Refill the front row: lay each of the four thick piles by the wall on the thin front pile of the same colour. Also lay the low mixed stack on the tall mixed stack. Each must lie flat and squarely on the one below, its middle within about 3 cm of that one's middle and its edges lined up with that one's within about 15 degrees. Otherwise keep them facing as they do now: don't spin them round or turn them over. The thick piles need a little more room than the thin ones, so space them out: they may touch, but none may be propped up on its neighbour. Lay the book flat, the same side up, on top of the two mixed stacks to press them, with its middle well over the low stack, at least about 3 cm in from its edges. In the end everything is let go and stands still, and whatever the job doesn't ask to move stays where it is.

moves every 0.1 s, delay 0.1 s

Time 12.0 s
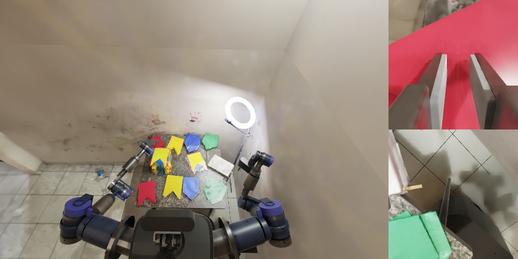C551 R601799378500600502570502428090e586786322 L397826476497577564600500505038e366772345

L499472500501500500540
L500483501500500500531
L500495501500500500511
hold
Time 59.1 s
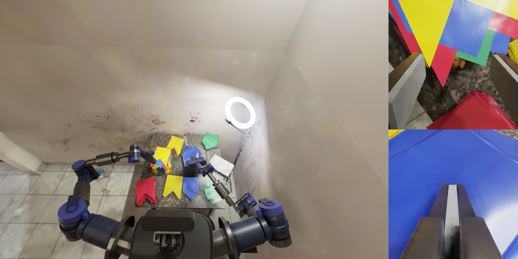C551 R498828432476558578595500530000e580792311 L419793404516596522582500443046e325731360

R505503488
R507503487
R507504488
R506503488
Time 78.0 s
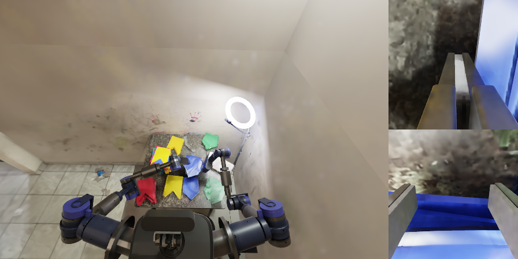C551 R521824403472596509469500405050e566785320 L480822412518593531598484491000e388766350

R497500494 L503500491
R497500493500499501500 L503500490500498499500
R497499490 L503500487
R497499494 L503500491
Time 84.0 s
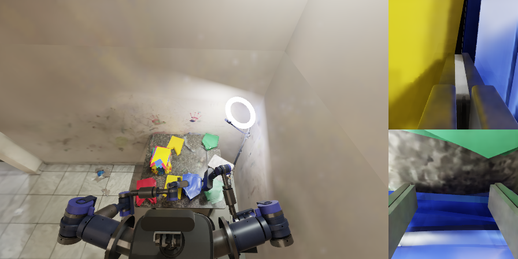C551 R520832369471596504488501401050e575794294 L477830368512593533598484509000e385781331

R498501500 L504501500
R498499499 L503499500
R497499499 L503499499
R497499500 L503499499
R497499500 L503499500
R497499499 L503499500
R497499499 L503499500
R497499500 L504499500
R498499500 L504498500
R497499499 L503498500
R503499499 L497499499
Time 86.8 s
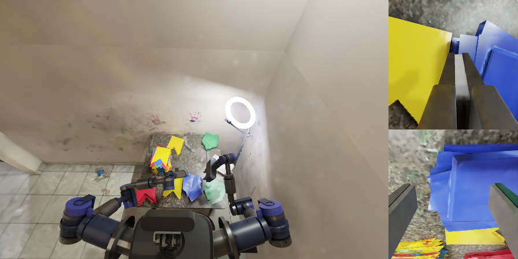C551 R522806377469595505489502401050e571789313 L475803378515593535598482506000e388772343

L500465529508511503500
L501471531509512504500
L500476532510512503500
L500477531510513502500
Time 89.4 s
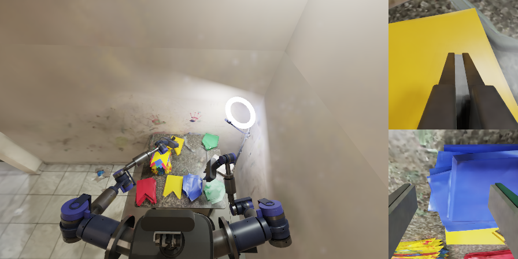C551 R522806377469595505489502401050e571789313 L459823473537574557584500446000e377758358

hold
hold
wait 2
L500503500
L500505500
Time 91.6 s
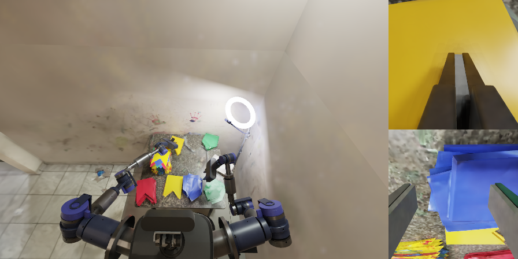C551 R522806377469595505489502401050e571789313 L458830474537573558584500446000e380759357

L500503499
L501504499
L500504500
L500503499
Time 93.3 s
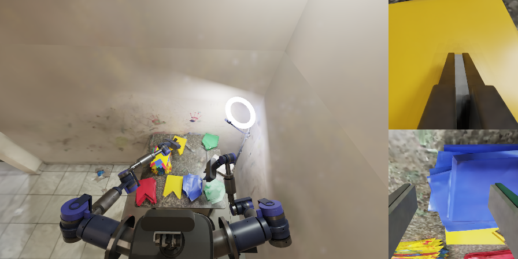C551 R522806377469595505489502401050e571789313 L465831474538572558584500445000e387757358

L513501498
L511501498
L511502495
L511502492
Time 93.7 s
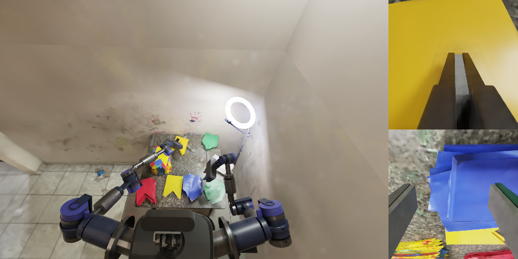C551 R522806377469595505489502401050e571789313 L470831474538572558584500445000e391756357

L510501493
L509502492
L510502490
L508502491
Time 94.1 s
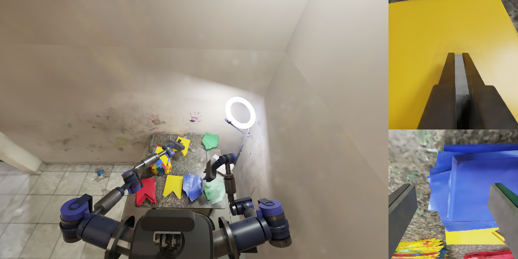C551 R522806377469595505489502401050e571789313 L474831471538572558584500446000e392757356

L507502491
L508502489
L507502490
L507502490
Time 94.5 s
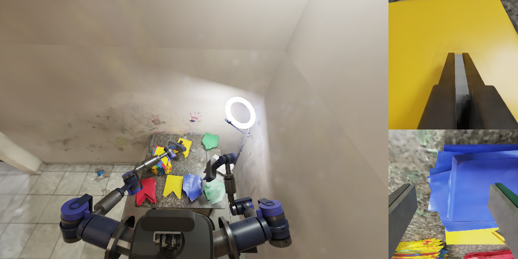C551 R522806377469595505489502401050e571789313 L478831467538572558584500446000e392759355

L507502488
L506502489
L506502490
L507502489
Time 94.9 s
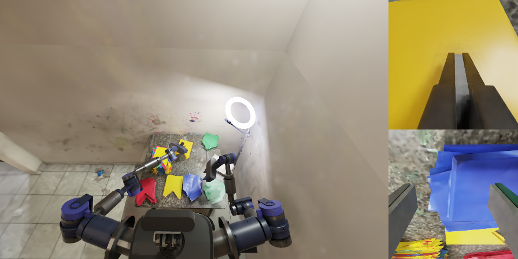C551 R522806377469595505489502401050e571789313 L481831462538572558584500446000e392761353

L506502490
L506502489
L507502488
L506502490
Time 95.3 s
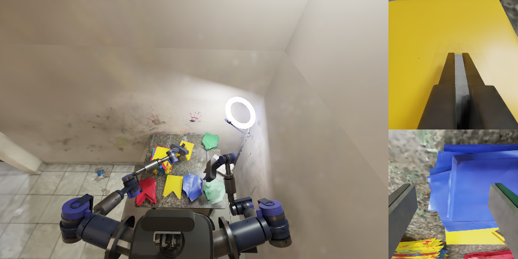C551 R522806377469595505489502401050e571789313 L484831458538572558584500446000e392763352

L507502489
L507502488
L506502489
L505502491
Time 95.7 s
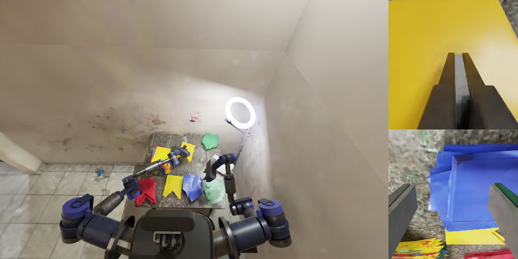C551 R522806377469595505489502401050e571789313 L487831454538572558584500446000e392764350

L506502491
L505501491
L504502492e499499501
L504502493e499498502
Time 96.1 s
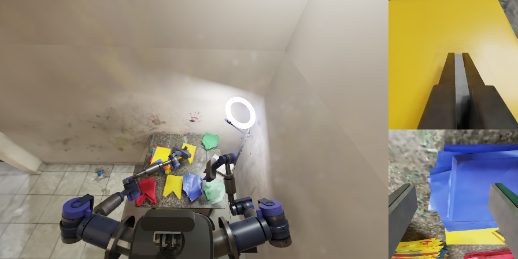C551 R522806377469595505489502401050e571789313 L490831450538572558584500445000e393765349

L503501494
L503501495
L503502495
L503501495
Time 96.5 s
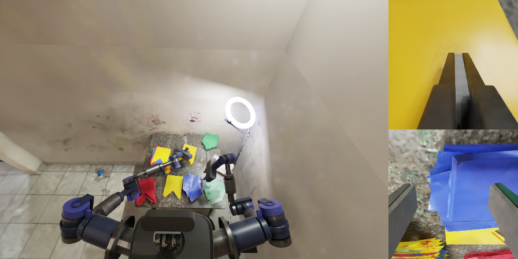C551 R522806377469595505489502401050e571789313 L491831448538572558584500445000e393765349

L502501495
L501502496
L501502497
L501502496
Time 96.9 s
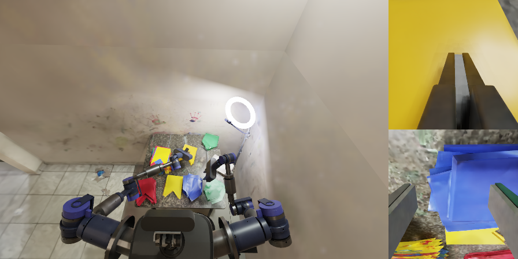C551 R522806377469595505489502401050e571789313 L492831447538572558584500446000e393765349

L502501496
L502501497
L501501497
L501502497
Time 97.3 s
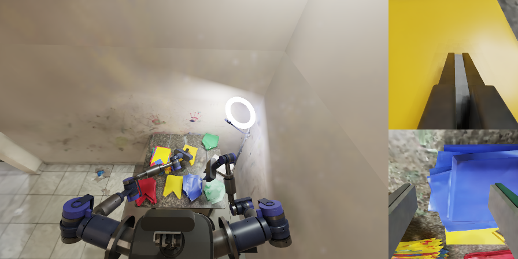C551 R522806377469595505489502401050e571789313 L493831446538572558584500446000e393766348

L501502497
L501501497
L501501497
L501501497
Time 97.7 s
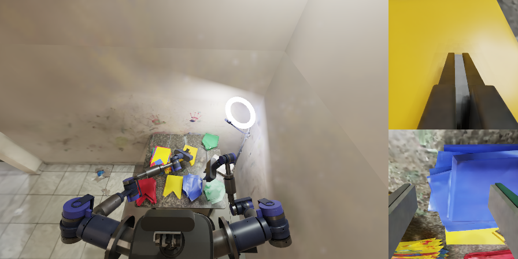C551 R522806377469595505489502401050e571789313 L493831445538572558584500446000e393766348

L501502497e499497503
L501502497e499497503
L501501498
L501501498
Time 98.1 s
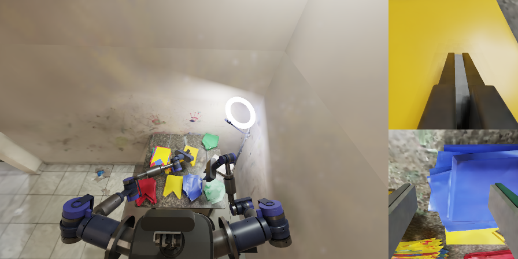C551 R522806377469595505489502401050e571789313 L495831444538572557584499445000e393765349

L500501498
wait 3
L500502499
L500500500
hold
L499500500
L500499500
hold
hold
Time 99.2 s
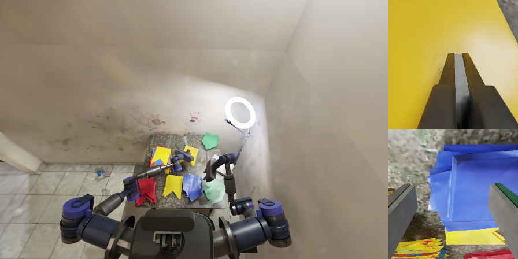C551 R522806377469595505489502401050e571789313 L495831443538573557584499445000e393765349

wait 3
L499488499500500500540
L499475499500500500540
L499472500500500500540
L500471501500500500540
L500484501500500500526
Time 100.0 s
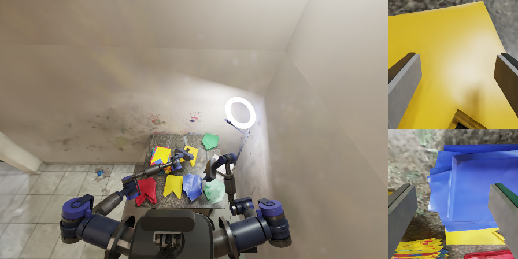C551 R522806377469595505489502401050e571789313 L494821442537574557584499446073e391764351

L500496501500500500505
hold
hold
L490494497498501502500e491498504
L468481488493505506500e472493512
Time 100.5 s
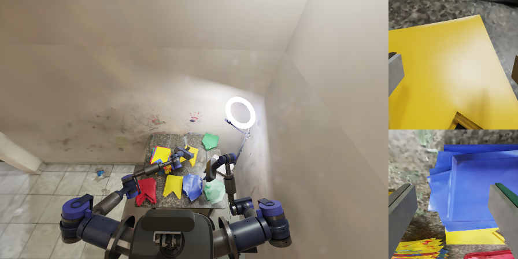C551 R522806377469595505489502401050e571789313 L494820442537574556584499445078e389763352

L453471477489510508500e458488516
L462474478491509506500e465489512
L483489490496504502500e485495505
L497498498
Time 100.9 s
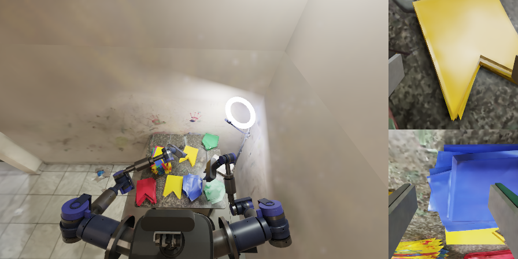C551 R522806377469595505489502401050e571789313 L478810435535583543577500437078e377759357

hold
hold
hold
L500503501499500501500
L500507501498501502500
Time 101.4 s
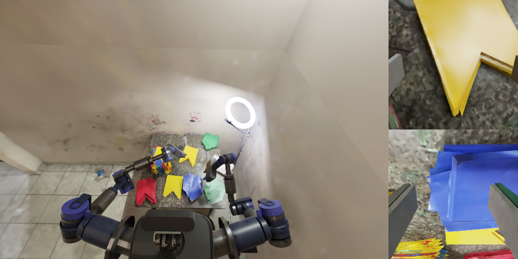C551 R522806377469595505489502401050e571789313 L478810435535584542577500436078e377759357

L500508501498501503500
L500508500497501503500
L501508500497501502500
L500508501498501502500
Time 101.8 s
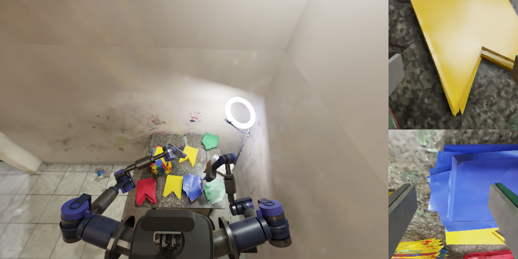C551 R522806377469595505489502401050e571789313 L478814435532587538576500435078e380757358

L500509501498501502500
L500509501497501502500
L500508500497501502500
L500508500498501502500
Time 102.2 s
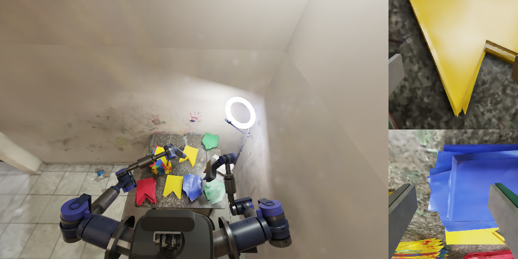C551 R522806377469595505489502401050e571789313 L478818435530589534575500434078e382756359

L501508500498501502500
L501508500497501502500
L500508501497501502500
L500508501498501502500
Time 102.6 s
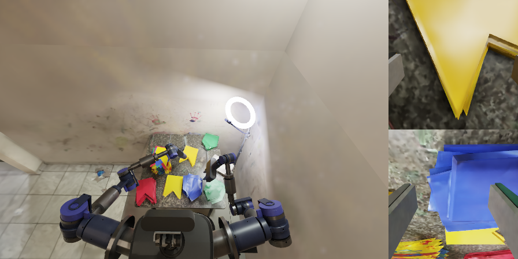C551 R522806377469595505489502401050e571789313 L478822436528591530574500432078e386755360

L501508500498501502500
L501508500498501502500
L500508501
L500508500
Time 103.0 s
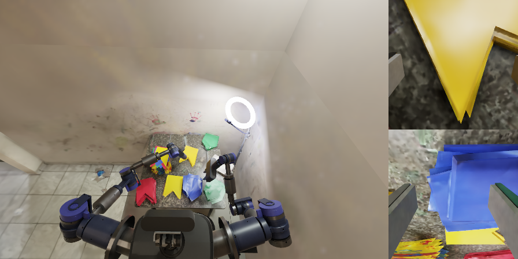C551 R522806377469595505489502401050e571789313 L477825436525593527573500431078e389753360

L500508500
L500508500
L500505500
L501505500
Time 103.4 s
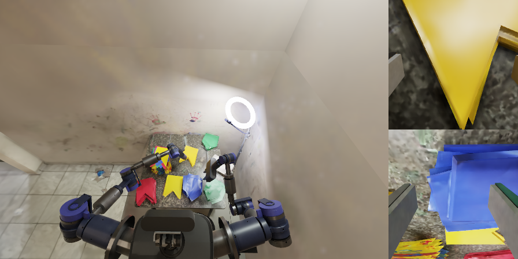C551 R522806377469595505489502401050e571789313 L478828436525593528573500431078e390754359

L501506500
L500506499
L500505499
L500505500
